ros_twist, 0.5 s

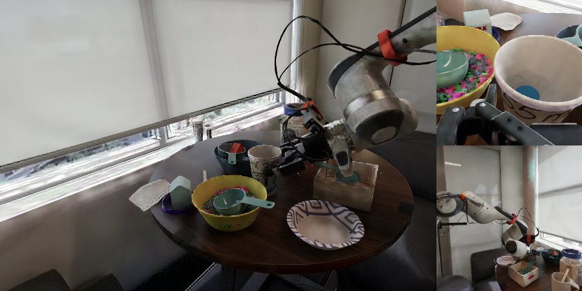R 676 109 77, 76 49 -42, 54 -84 0, 88. Camera 300 616 401, 68 -62 -38, -69 -72 -7

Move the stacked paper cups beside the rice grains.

twist: {linear: {x: 0.000, y: 0.001, z: 0.032}, angular: {x: 0.00, y: 0.00, z: -0.01}}
gripper: {position: 0.080}
